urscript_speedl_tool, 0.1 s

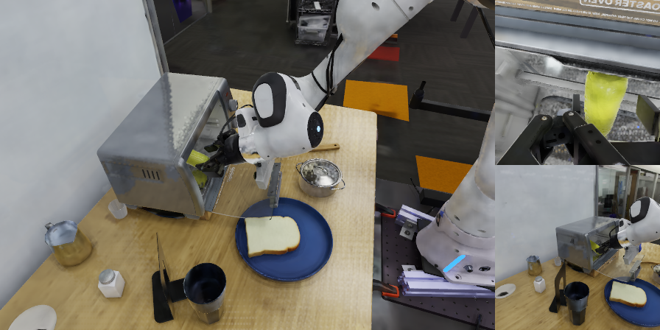R -118 532 605, -74 56 38, -29 24 -93, 60. Camera 653, 0 68 74, 100 0 0

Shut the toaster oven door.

speedl(in_tool([0.023, -0.037, -0.145, 0.16, 0.23, 0.09]), a=5)
rq_move(83)
